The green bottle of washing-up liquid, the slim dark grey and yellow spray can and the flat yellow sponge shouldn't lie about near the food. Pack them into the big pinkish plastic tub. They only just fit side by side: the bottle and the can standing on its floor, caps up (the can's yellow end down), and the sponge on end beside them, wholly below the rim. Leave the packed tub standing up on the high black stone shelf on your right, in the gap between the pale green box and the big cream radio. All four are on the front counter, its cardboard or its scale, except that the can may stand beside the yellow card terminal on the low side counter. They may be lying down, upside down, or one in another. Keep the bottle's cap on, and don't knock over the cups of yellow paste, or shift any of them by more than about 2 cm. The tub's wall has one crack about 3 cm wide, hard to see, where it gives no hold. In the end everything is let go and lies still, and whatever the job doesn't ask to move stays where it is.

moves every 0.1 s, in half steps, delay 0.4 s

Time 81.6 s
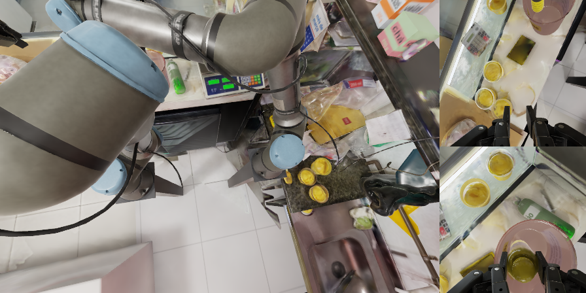C572 R428636401514596522583501444042 L360601362501595532556526421025

R501554498
R501544498
R500536500
R500522500
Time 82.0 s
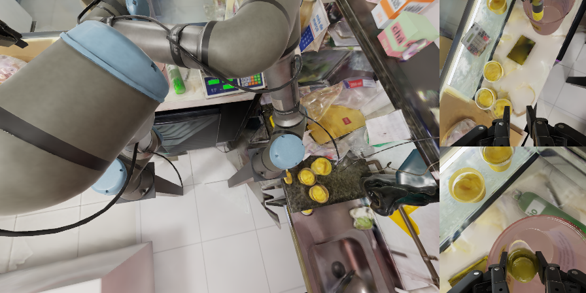C572 R428650401514596522583501444042 L360601362501595532556526421025

R500512500
R500506500
R500506500
hold
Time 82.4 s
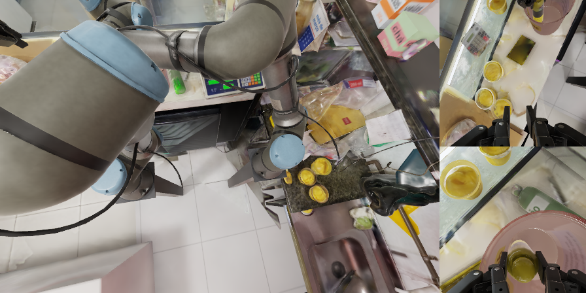C572 R428657401514596522583501444042 L360601362501595532556526421025

hold
hold
R500502500500500500514 L500500500500500500540
R500500500500500500513 L500500500500500500540
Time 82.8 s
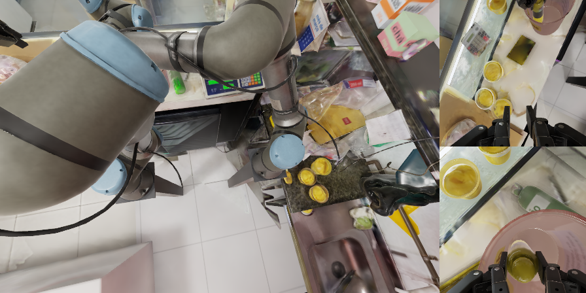C572 R428658401514596522583501444042 L360601362501595532556526421025

R500500500500500500513 L500500500500500500540
R503502500500500500508 L500500500500500500540
R501466498 L521510526495516494537
R500430500 L544520551490532487524
R508384499498508503500 L556564565489538484512
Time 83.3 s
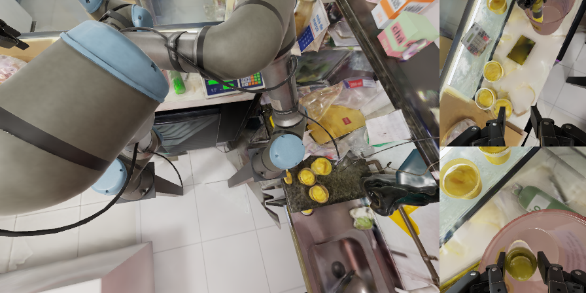C572 R428658401514596522583501444051 L360601362501595532556526421044

R518370496497514508500 L551598558491530488500
R546360489491530516500 L548626553493526490500
R561360486486538522500 L548624553493526490500
R573360482482546527500 L548626553493526490500
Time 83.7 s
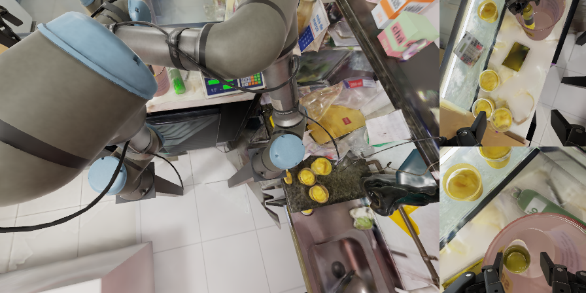C572 R428651401515596522582500443054 L365604368509596527547520414087

R573362482484546525500 L546626555493524490500
R574360481484548525500 L546626555493524490500
R576362482484548525500 L546626552493524490500
R573376482484550528500 L548626553493526490500
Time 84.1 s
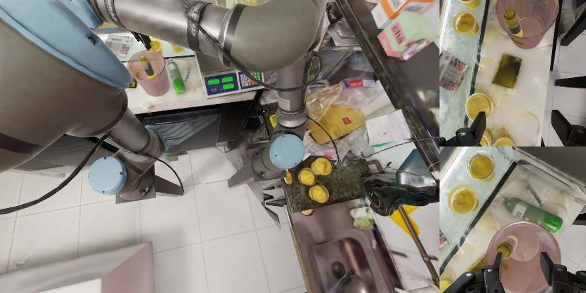C572 R436627398509599513570503429054 L374626378521596520532512406087

R572394481484550528500 L546626552492526491500
R556438485486542522500 L541614548493522492500
R543470490488534519500 L536600542493520492500
R522494497493518510500 L526574532496514495500
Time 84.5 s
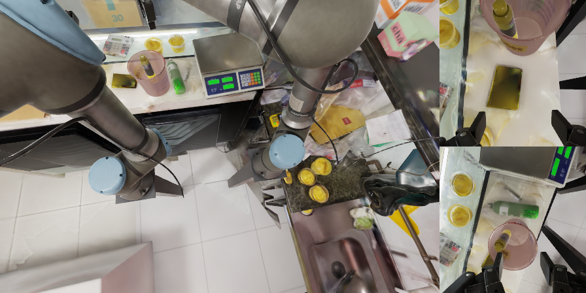C572 R450602395495600502544504410054 L383649388529595511518506402087

R511494498496508505500 L521554526496512495500
R503496500 L509526514
L502510507
hold
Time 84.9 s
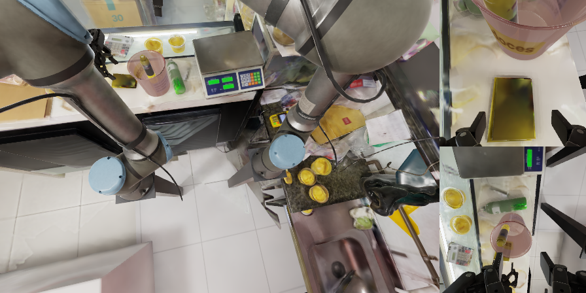C572 R459592392481598496520500402054 L390670396535593502504501400087

hold
L497522500502500504500
L497548500
L498558499
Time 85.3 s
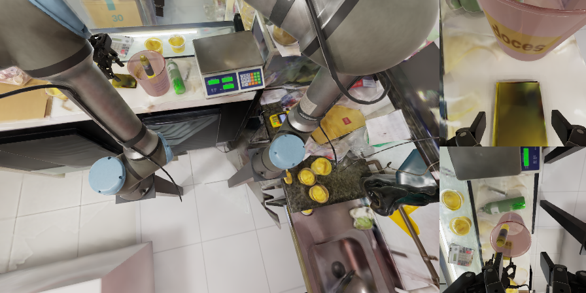C572 R460592392480598496518499402054 L392675398537593500500499400087

L500550500
L500536500
L501530498
L501516498
L501508498
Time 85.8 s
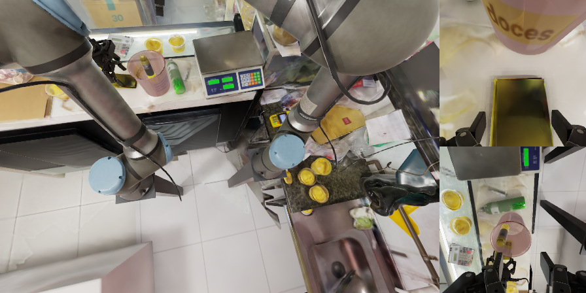C572 R460592392480598496518499402054 L392682398535594500500500400087

hold
hold
hold
hold
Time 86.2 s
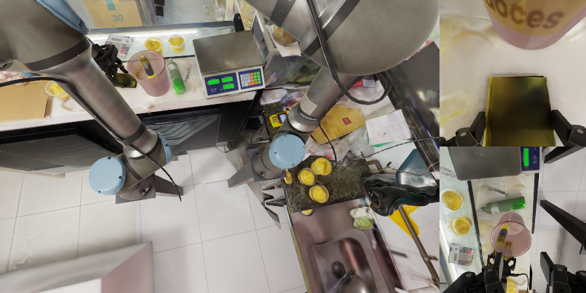C572 R460591392480598496518499402054 L392687398535593500500500400087

R500500500500500500533 L500500500502500501460
R500500500500500500533 L500500500502500501460
R500500500500500500532 L500498500500500500460
R500500500500500500519 L499498502500500500460
R500500500500500500508 L499498502500500500460
L499500502500500500460
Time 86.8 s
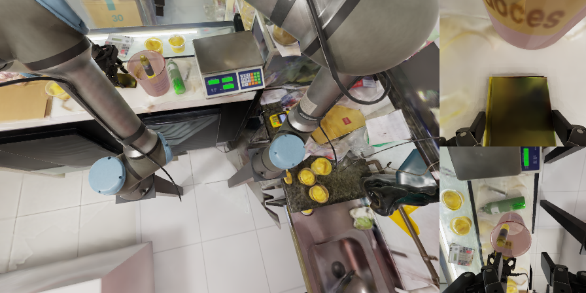C572 R460591392480598496518499402062 L392687398535594501500501400082

L501468498
L500434500500498497490
L504392501503498482490
L509374502505496466490
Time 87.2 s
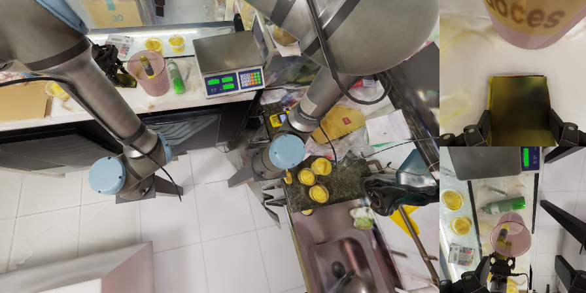C572 R460591392480598496518499402088 L392687398535594501500501400077

L513360500506496452490
L514356498505494446490
L514354498506494442490
L516354499506494442490
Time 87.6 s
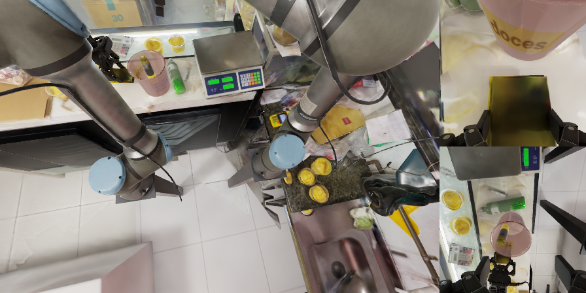C572 R460591392480598496518499402088 L393674398542591501501501400077

L516356499506494442490
L514356498506494442490
L518358496506492439490
L524360495506494439490
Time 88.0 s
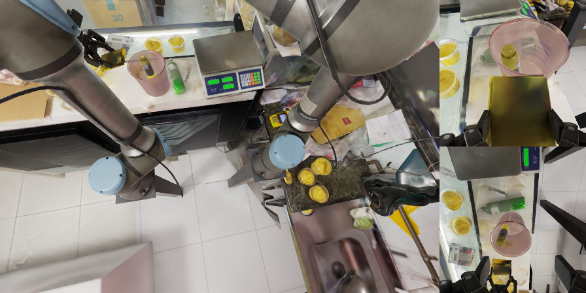C572 R460591392480598496518499402088 L396647398570571506505503400077

L550378490506492435490
L571392486507492430490
R466500495 L602436477508492433490
R436500489 L619472472506494439490
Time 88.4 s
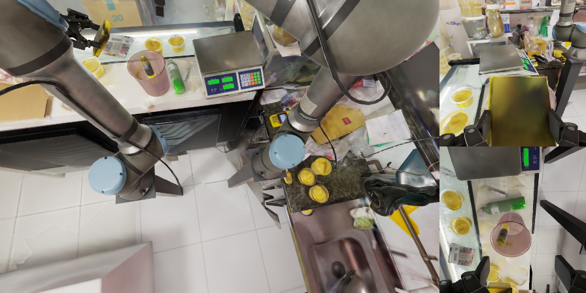C572 R460591392480598496518499402088 L400620397591539511511503401076

R399500482 L618512469504496455490
R388500479503500500500 L603528472502496467490
R399500482 L574530481503498480490
R419502484 L558524486502498484490
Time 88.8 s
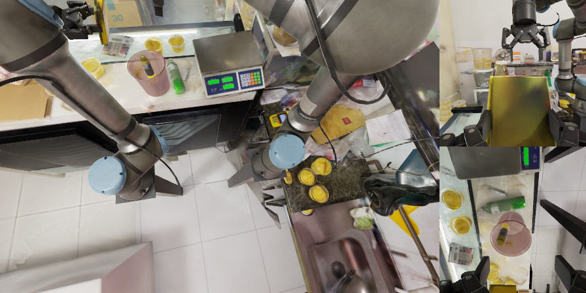C572 R457591392480598496518499402088 L414603393599497516516501401076

R458502493 L526512495500500493490
R481502496 L511506498
hold
hold
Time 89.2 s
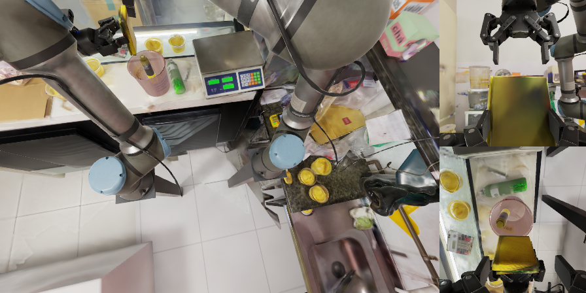C572 R439591388480598497518501402088 L432607389596477518518500402076

hold
R496526502500500503500
R495550504501498506500
R493558502501498506500
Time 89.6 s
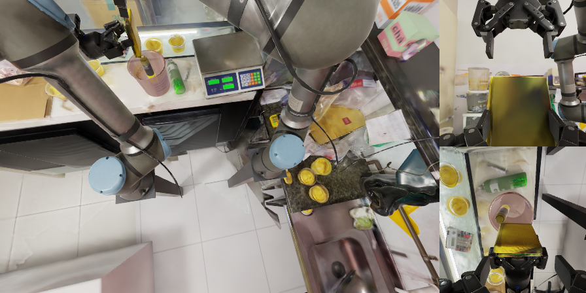C572 R435591388480598497518501402088 L435608388595475518518499402076

R494544501
R494532498
R494528498
R497516498
R498508499
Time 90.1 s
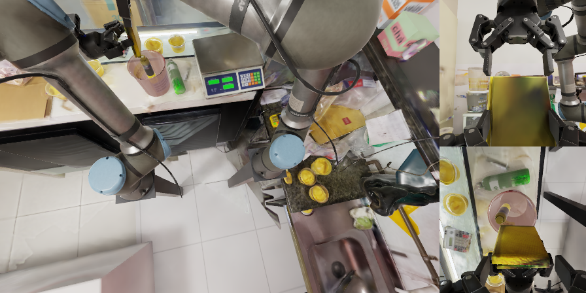C572 R434599388477597497519502402088 L435608388595475518518499402076

hold
hold
hold
R500500500500500500460
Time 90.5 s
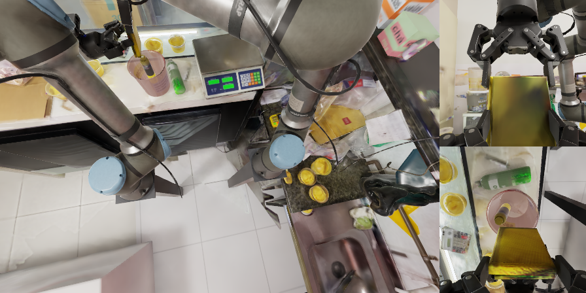C572 R433603388477597497519502402088 L435608388595475518518499402076

R500500500500500500460
R500500500500500500460
R500500497500500500460
R500500497498500499460
R500500497498500499460
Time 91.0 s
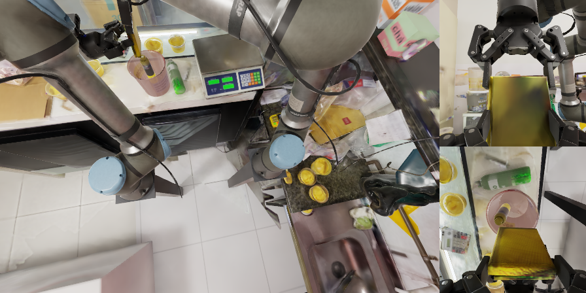C572 R433603388477597497519502402079 L435608388595475518518499402076

R500500497498500499460
hold
hold
hold
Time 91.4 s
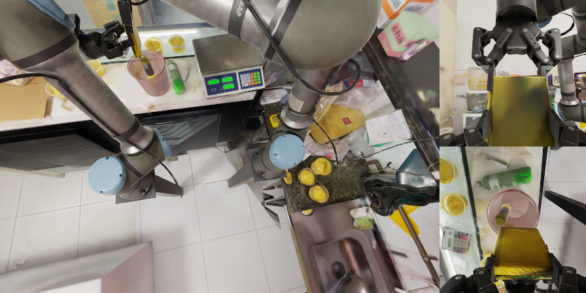C572 R433603388477597498519502402069 L435608388595475517518499402076

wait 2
L500500500500498500514
L500500500500498500512
L500500500500500500512
L502498501500500500510
L472506494
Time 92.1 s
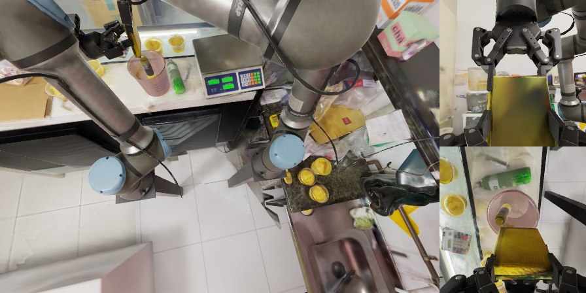C572 R433603389477597498518502402069 L435608388595475517518499402076

L444516491
L411520478
L402516471
R494502498501482496490 L397496448
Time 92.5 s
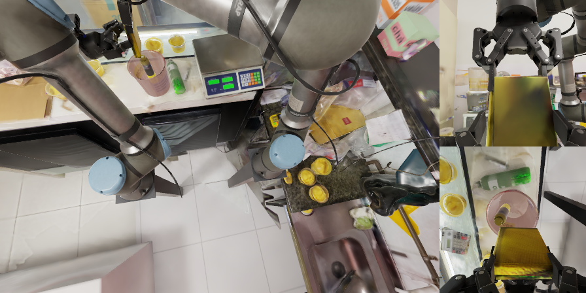C572 R433603388477597497519501402069 L434608388595475518518500402087

R485504496502466491490 L400478430
R476520495501446486490 L409466422
R472534494502438481490 L415466426
R474550495502438481490 L434478441
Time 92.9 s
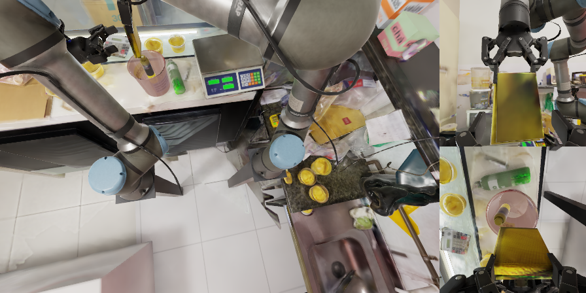C572 R433603388478597497520501402069 L419611384595474518518499402087

R475554496500446483490 L446486452
R483546500500460487490 L474496475
R486534499500470490490 L488498489
R494518501501486496490
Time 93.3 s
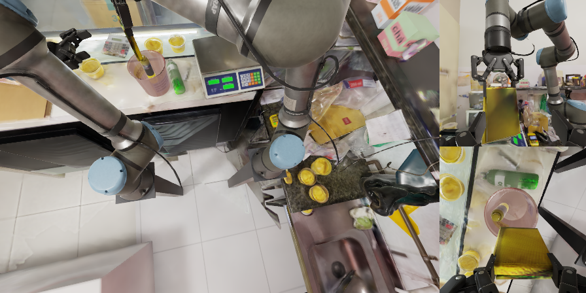C572 R429607387489599492551499414069 L402606371595474518518499402087

R498508499
hold
hold
hold
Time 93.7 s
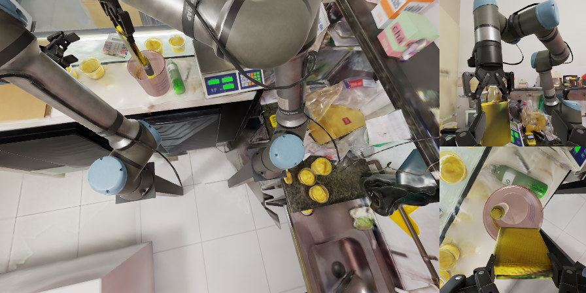C572 R426615387499600490570494429069 L397605366595474518519499402087

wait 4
R499532502503494500490
R498564503504488501490
R499588502503490500490
R500588500
R500590500
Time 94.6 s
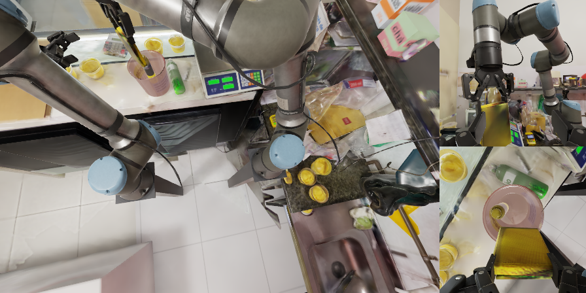C572 R426616387499600491571494430069 L397605366595474518518499402087

R498596499
R498594499
R500592500
R500580500
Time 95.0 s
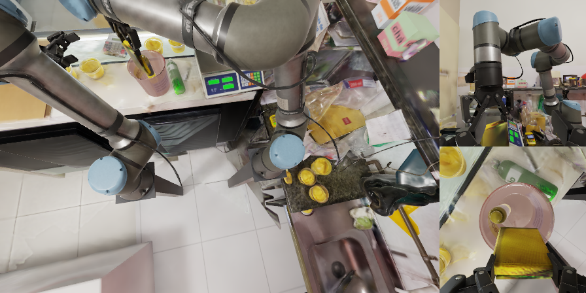C572 R426630387500600492574495433069 L397605366595474518518499402087

R500570500
R500558500
R501554498
R501542498
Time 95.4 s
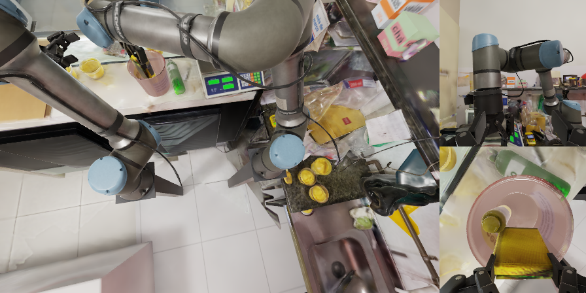C572 R425647387500600492574495433069 L397605366595474518518499402087

R500536500
R500522500
R500512500
R501504498
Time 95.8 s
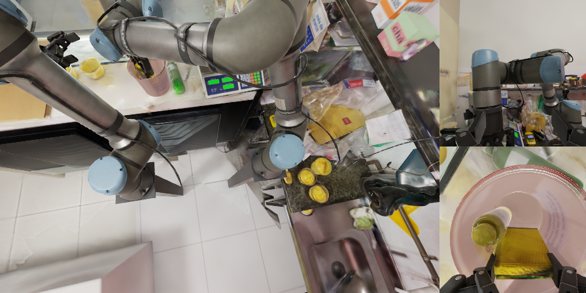C572 R426656387500600492574495433069 L397605366595474518518499402087

hold
hold
hold
hold
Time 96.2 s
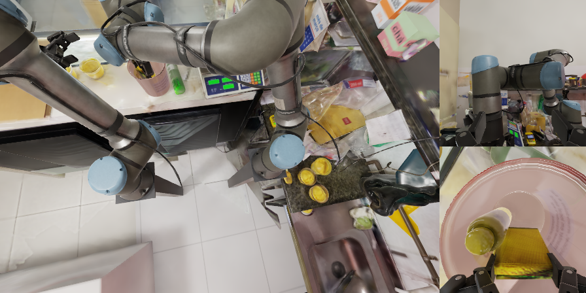C572 R426660387500600492574495433069 L397605366595474518518499402087

hold
R500502500500500500514 L500500500500500500481
R500502500500500500512 L500500500500500500481
R500502500500500500512 L500500500500500500482
R500500500500500500507
R500468500
R500434500
R506396502502498501500
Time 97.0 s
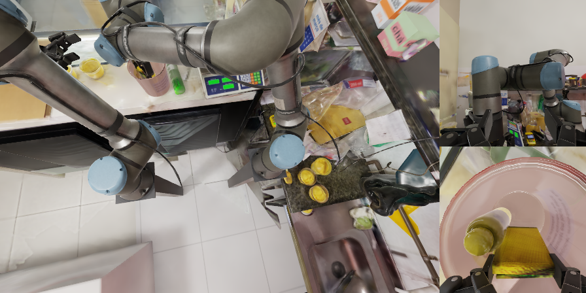C572 R426660387500600492574495433078 L397605366595474518518499402071

R516382502502494501500
R558390506507482500500 L507504530502512511500
R596404509512474501500 L513510560503524522500
R626420509514466501500 L522516601507542538500
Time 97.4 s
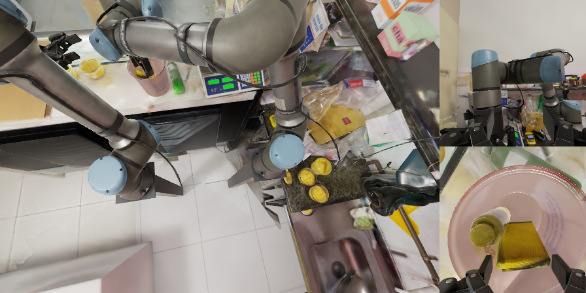C572 R426653387500600492574494433081 L397605366595474518518499402069

R628424509513466500500 L526520619506548545500
R628426509513464500500 L528522633508554549500
R630426510514466501500 L528524633507554550500
R630426510514464501500 L529526629508552549500
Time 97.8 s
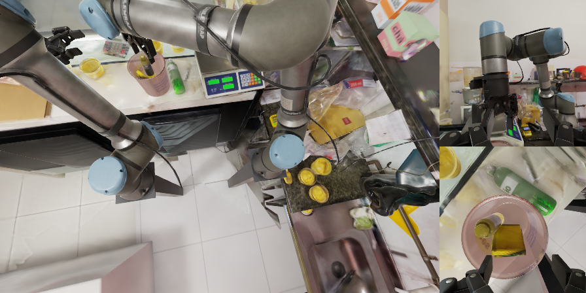C572 R438635387501600497582497443081 L399606373598484508508502400069

R631428508514464501500 L529528624508552549500
R630426507513464500500 L535546614514550548500
R631428508513466500500 L543562610518552549500
R631426508513466500500 L554586588525548546500
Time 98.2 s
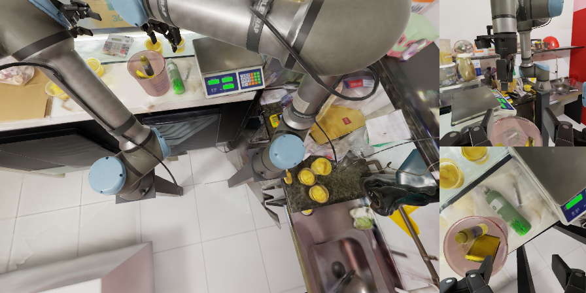C572 R461622389501600505593501463081 L403609397596515475474505404069

R631428508514464501500 L559602574529546544500
R630428507514464501500 L566616545531538538500
R630430507514464501500 L568618529535534534500
R632434507516462499500 L573618510535532526500
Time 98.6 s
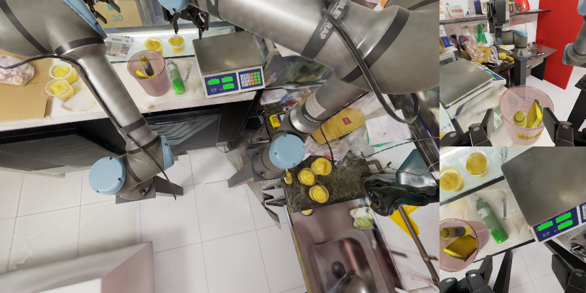C572 R482611390499599512598503482081 L409616415577543452447501415069

R637440507516460499500 L576616505535532524500
R631458508516458499500 L589606492527534518500
R622474507516458499500 L596598482524536515500
R595488504514466501500 L598578473514534511500
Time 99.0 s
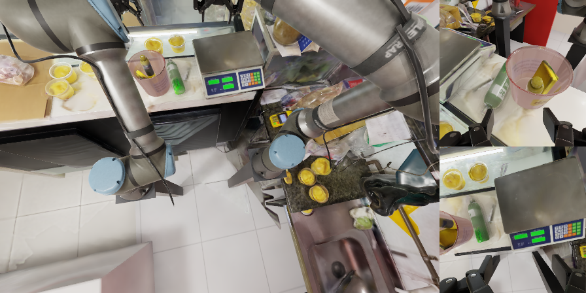C572 R508596391494598521600504509081 L422640426546572448425500434069

R573494502512474501500 L593564470510532507500
R536498502506486499500 L575540474503524502500
R516498502503494500500 L558528479503520500500
L528512489503510500500
